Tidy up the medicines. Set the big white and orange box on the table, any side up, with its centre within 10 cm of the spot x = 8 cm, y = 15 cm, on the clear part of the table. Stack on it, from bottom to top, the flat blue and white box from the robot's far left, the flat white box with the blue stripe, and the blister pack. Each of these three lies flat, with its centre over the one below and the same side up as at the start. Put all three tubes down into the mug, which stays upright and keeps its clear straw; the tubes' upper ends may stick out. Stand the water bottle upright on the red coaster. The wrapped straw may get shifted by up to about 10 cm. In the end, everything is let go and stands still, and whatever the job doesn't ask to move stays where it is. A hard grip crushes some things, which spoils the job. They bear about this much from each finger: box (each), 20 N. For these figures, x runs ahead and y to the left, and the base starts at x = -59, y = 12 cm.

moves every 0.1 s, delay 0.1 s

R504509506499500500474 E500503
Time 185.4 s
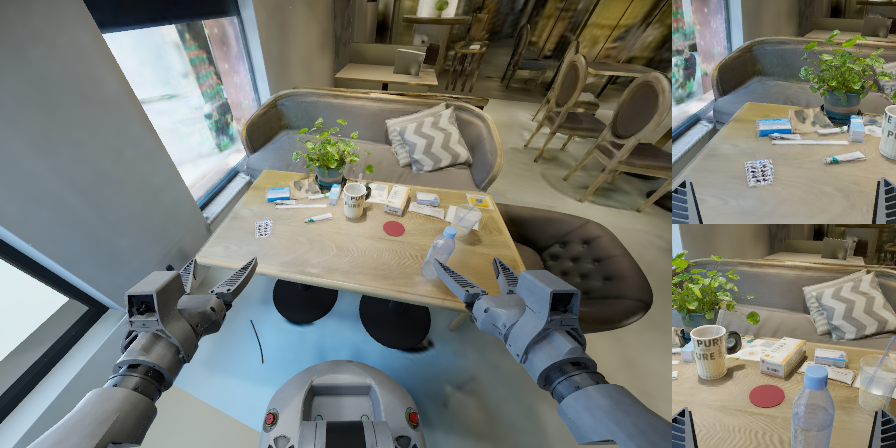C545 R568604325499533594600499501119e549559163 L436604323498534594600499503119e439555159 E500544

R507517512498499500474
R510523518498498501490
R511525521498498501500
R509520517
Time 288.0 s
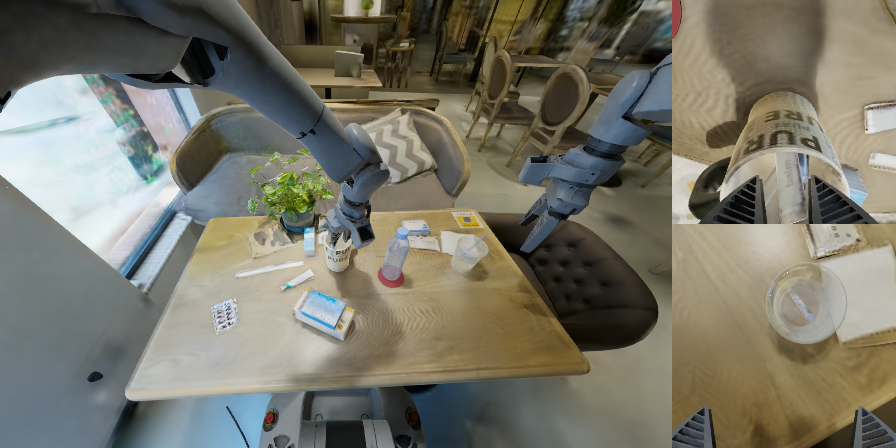C545 R627616352499600501549499587095e629511270 L504638368486595528410499457030e468494308 E500545

L491475497492485494500
L486479495492484493500
L481488493491484493500
L480495493492484492500
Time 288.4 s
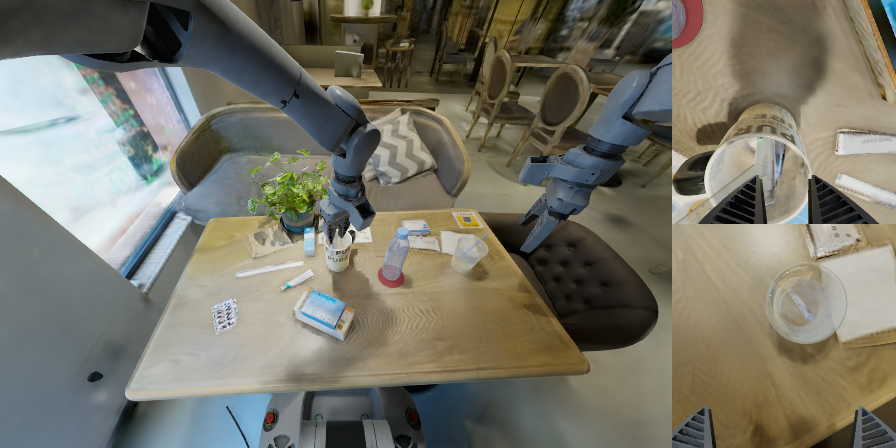C545 R627616352499600501549499587095e629511270 L501631364489598515419499442030e461490308 E500545

L479502491492484492500e461506505
L478507488492484491500e459510505
L477512486491484491500
L477512487492484491500
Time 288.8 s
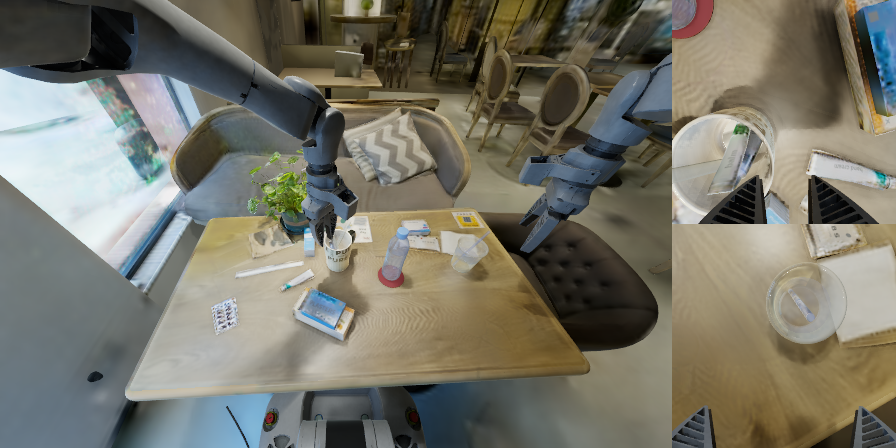C545 R627616352499600501549499587095e629511270 L492630360500600501435501424030e445492310 E500545

L479512488493484490500
L479513487493484489500
L479513487494484489500
L479513487494483489500
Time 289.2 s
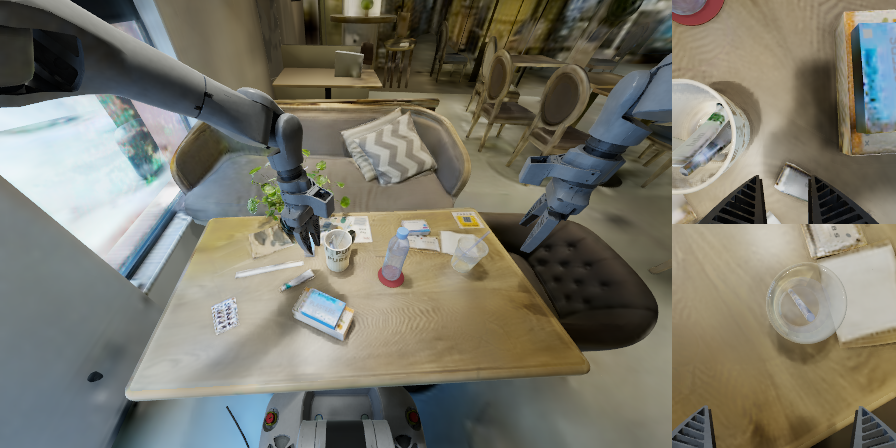C545 R627616352499600501549499587095e629511270 L484634356515599493454501411030e430496309 E500545

L480513487495483488500
L480513488496484488500
L481513487496484488500
L481513487496484488500e456523477
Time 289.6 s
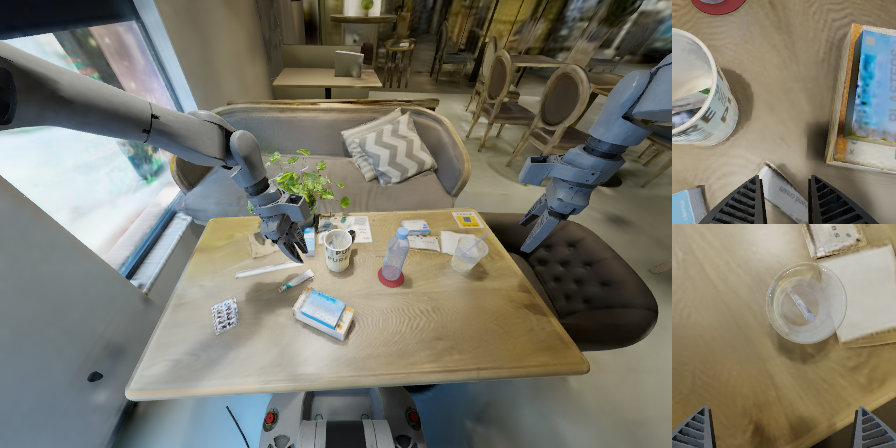C545 R627616352499600501549499587095e629511270 L476639352532594493475501403030e413501303 E500545

L480513487497484488500e456524473
L479514488498484488500
L479514487499484488500
L480513488500483487500
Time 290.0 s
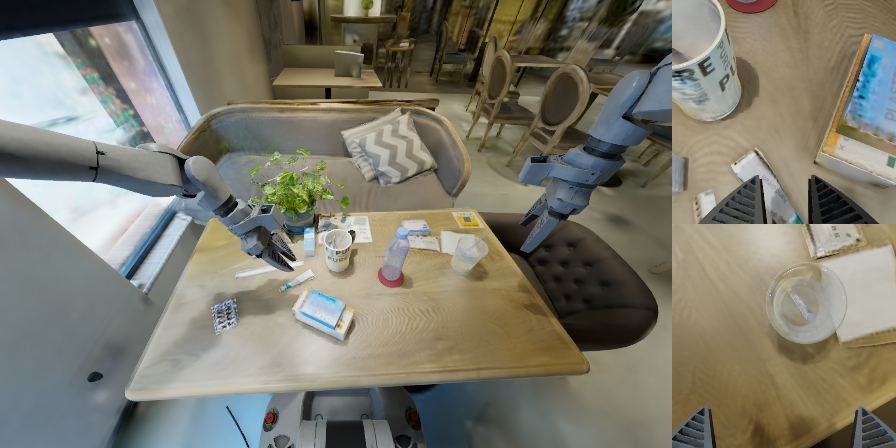C545 R627616352499600501549499587095e629511270 L469643349547588498494501400030e399509294 E500545

L481513488500483487500
L481513487500483488500
L480513487501484488500
L480513488502484487500
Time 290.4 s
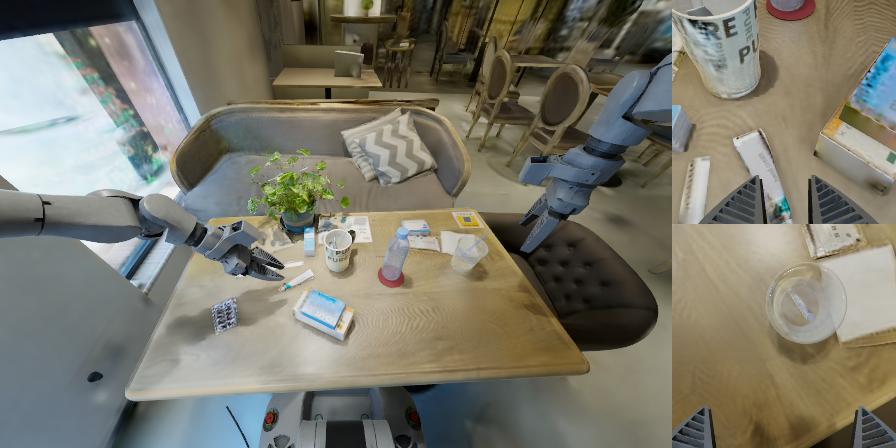C545 R627616352499600501549499587095e629511270 L460648345560579511517501402030e387517281 E500545

L479514489503484488500
L480514488502485491500
L485510490501489494500
L488508492501492495500
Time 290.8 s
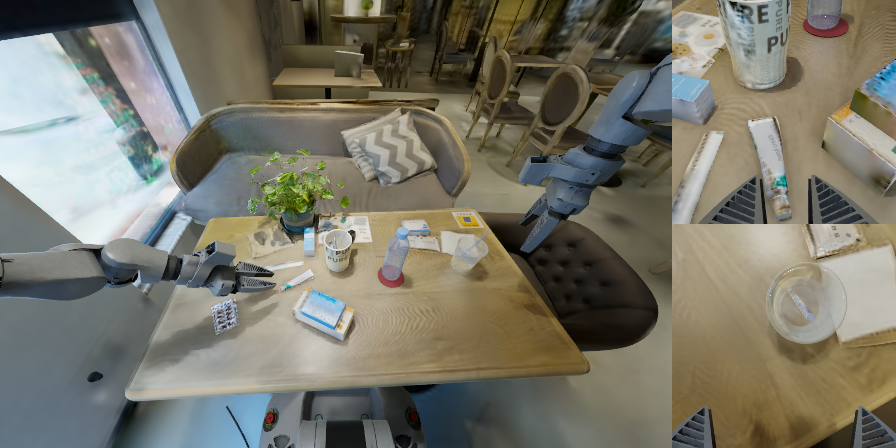C545 R627616352499600501549499587095e629511270 L453652342568568528537501407030e382525270 E500545

L489507494502492495500e501507502
L490508493501493495500e503507505
L493497506504495496500
L496500503502497498500
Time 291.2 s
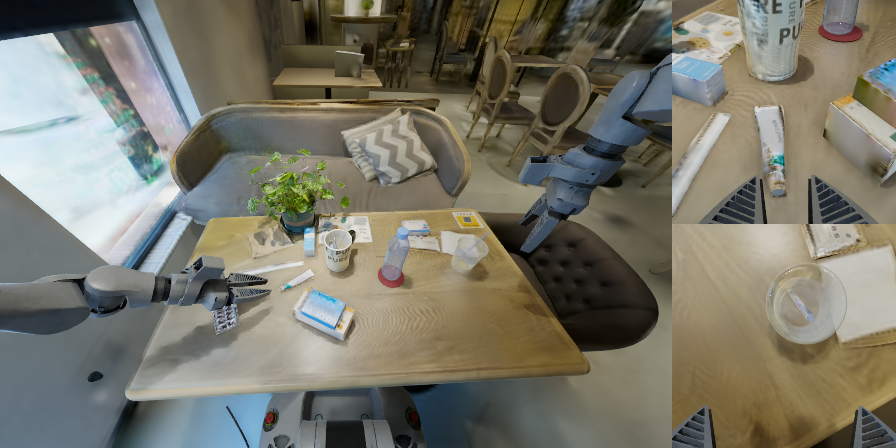C545 R627616352499600501549499587095e629511270 L449655338569562537547499412030e382529269 E500545

L496505496500497499500
L495503498501496498500
L494504497501496498500e503505506
L493505496501496498500e503505507
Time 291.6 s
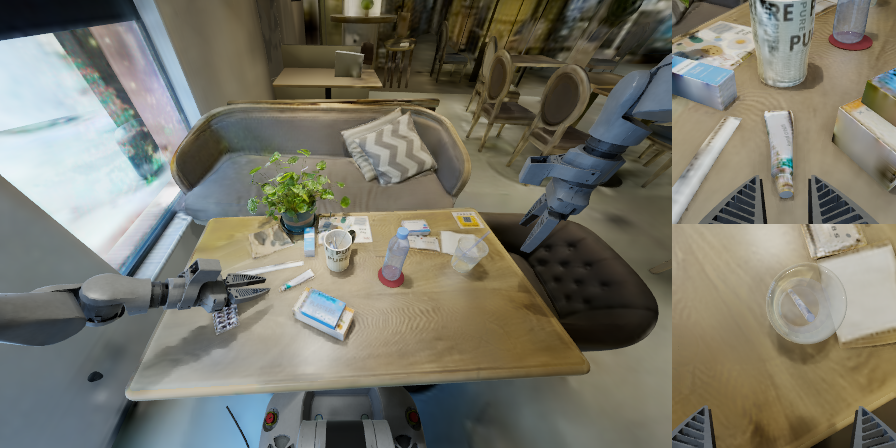C545 R627616352499600501549499587095e629511270 L448656338569559542551500414030e382531269 E500545

L495499504502497498500
L497500502
L498502498
hold
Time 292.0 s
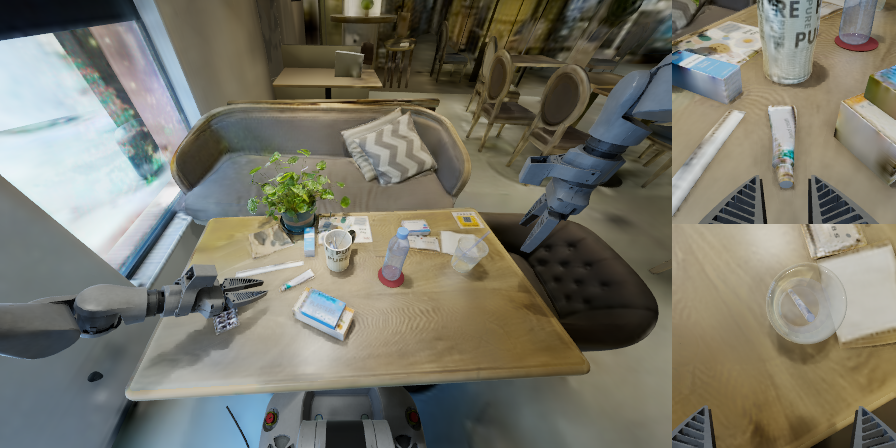C545 R627616352499600501549499587095e629511270 L446656338569557544554500416030e383532271 E500545

hold
L510502508500499500507
L522505515500499500507
L530507516
L528509512499499500500
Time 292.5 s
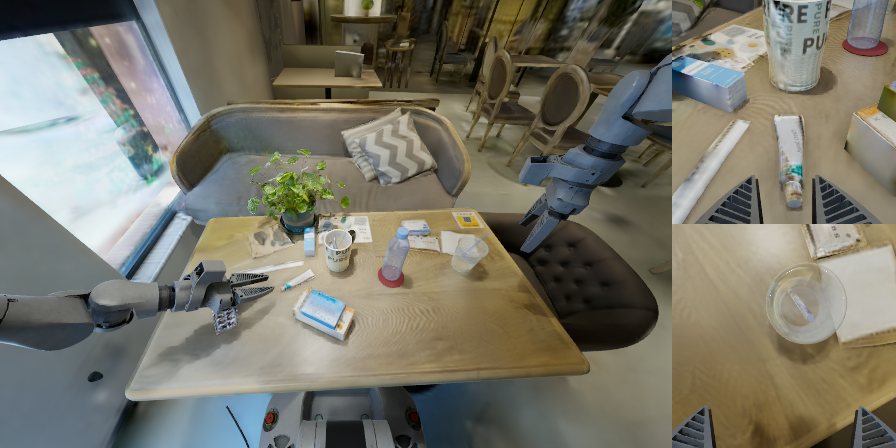C545 R627616352499600501549499587095e629511270 L450656342569556546555501417036e384533274 E500545

L523509509
L516512505
L510514503
L506515501
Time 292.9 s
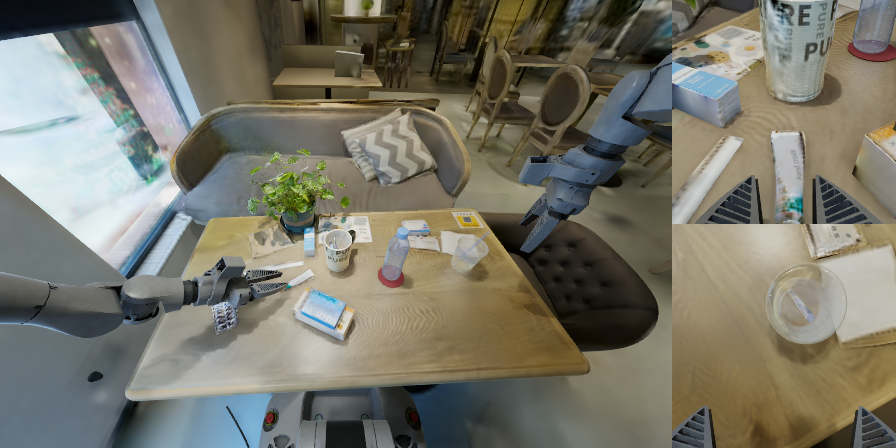C545 R627616352499600501549499587095e629511270 L459660347568557546556500417036e389536281 E500545

L505512501
L503508500
L500507500
L499507500
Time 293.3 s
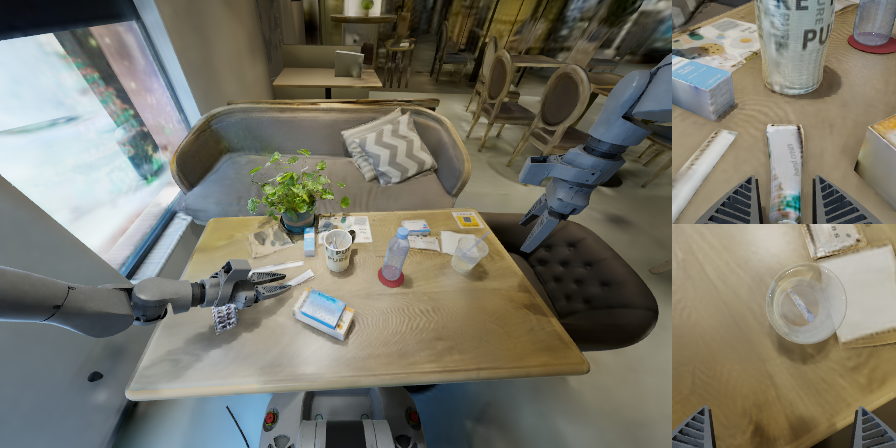C545 R627616352499600501549499587095e629511270 L461664347568557546555500417036e391539284 E500545

L499507500
L499506500
L500506500
L500507500
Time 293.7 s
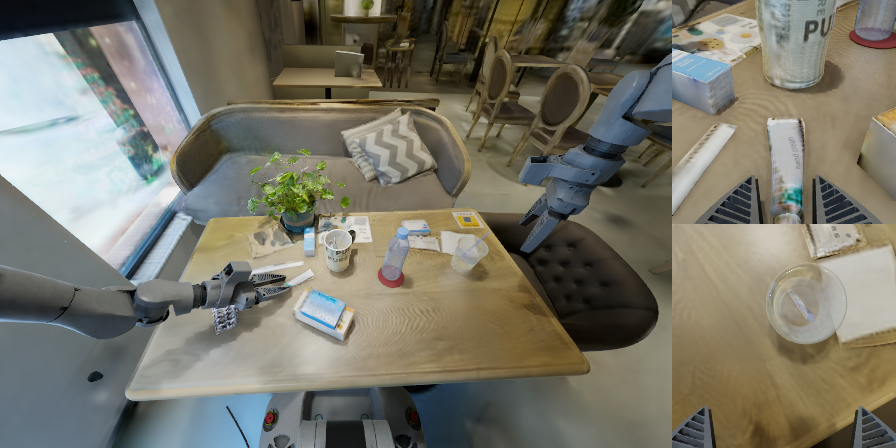C545 R627616352499600501549499587095e629511270 L461666347568557546556500417036e392541285 E500545

L499505500
L499503500
hold
hold
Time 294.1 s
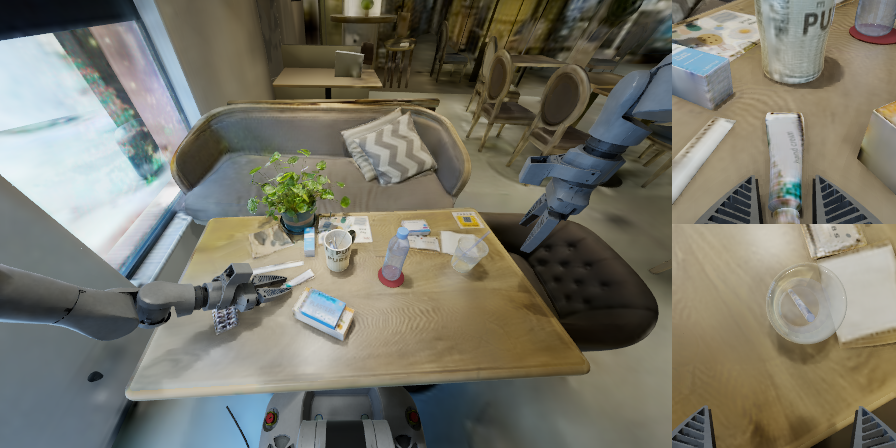C545 R627616352499600501549499587095e629511270 L461668347568557546556500417036e393542286 E500545

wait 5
L500499500500500500495
L500499500500500500495
L500500500500500500494
L500500500500500500494
L500499500500500500494
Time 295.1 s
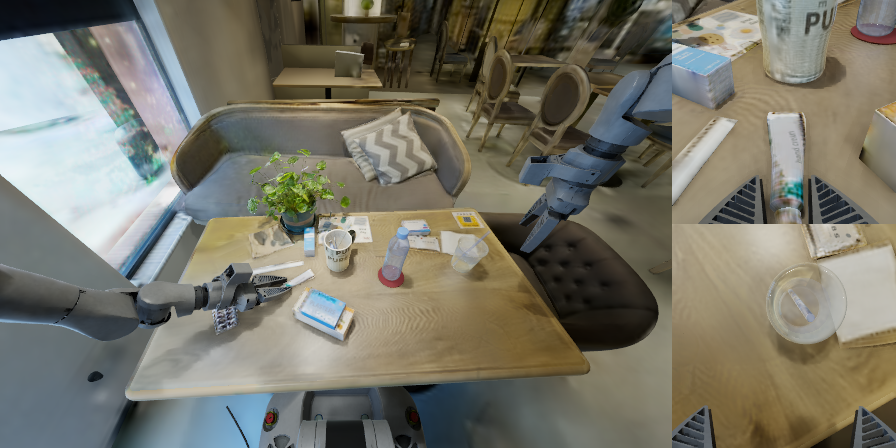C545 R627616352499600501549499587095e629511270 L461668348568557546556500417029e393542286 E500545

L500499500500500500494
L500500500500500500494
L500500500500500500494
L500500500500500500495
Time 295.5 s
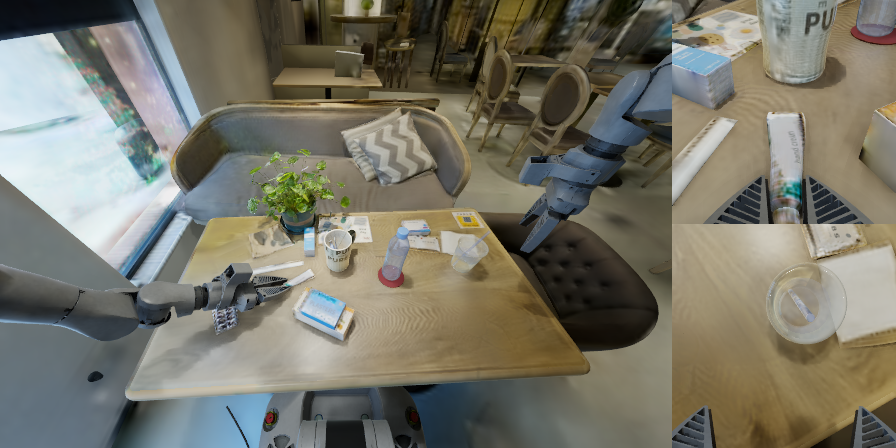C545 R627616352499600501549499587095e629511270 L461668347568557546556500417023e393542286 E500545

L500500500500500500495
L500500500500500500507
hold
L497488497
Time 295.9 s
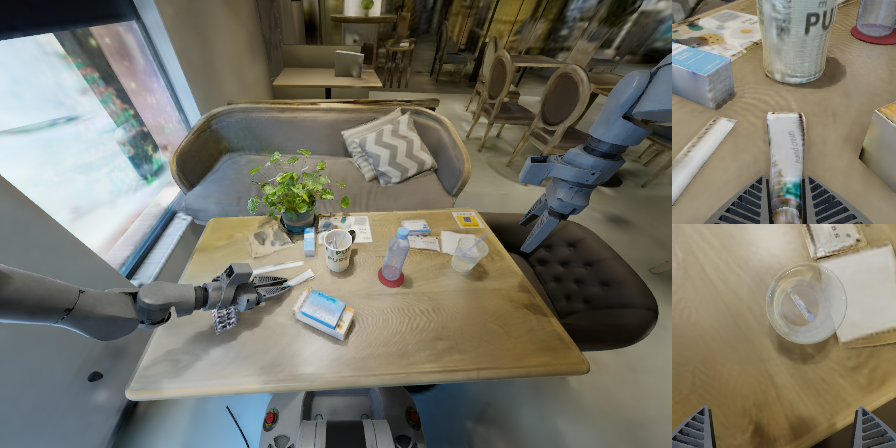C545 R627616352499600501549499587095e629511270 L461668347568557546556500417022e393541285 E500545

L494477495499502501500
L497470497498508505500
L502468500497512509500
L509467504497514511500
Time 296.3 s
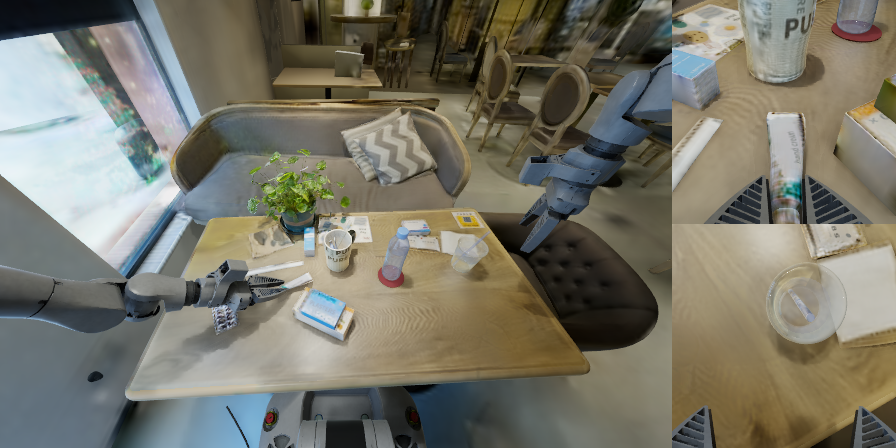C545 R627616352499600501549499587095e629511270 L460663343568561540552498414022e389534282 E500545

L513466507498515511500
L517468506499515511500
L519472504498515512500e507467508
L519474503498516512500e512470512
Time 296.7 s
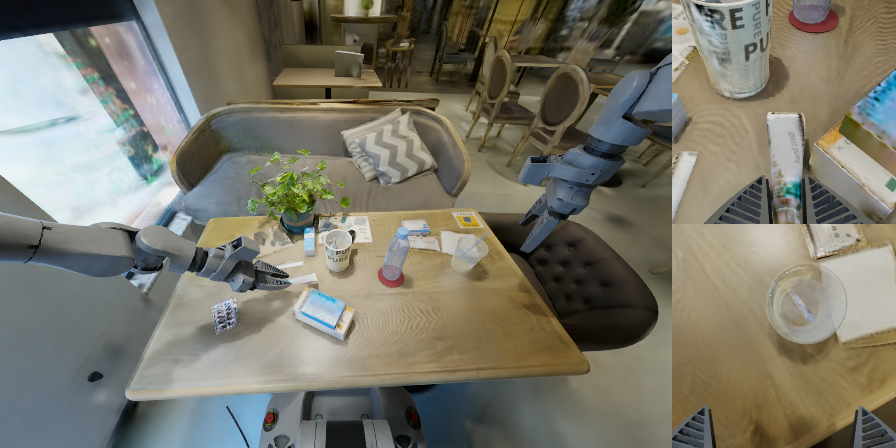C545 R627616352499600501549499587095e629511270 L464653342564573522534499406022e389518283 E500545

L518477502499515512500
L519478502500516513500
L520477504500516513500
L519477505500515513500
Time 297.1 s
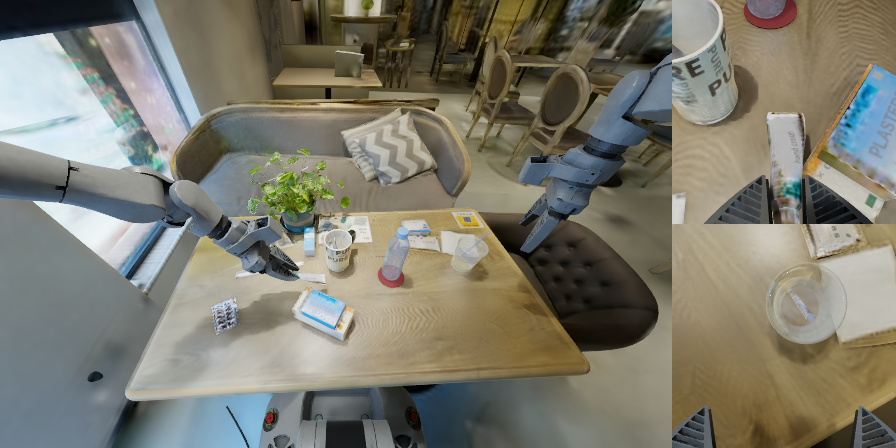C545 R627616352499600501549499587095e629511270 L473643342552585505511500401022e397504291 E500545

L519478505500515513500
L518478506501516513500
L516478509502516513500e538477515
L516478510503515513500e538479512
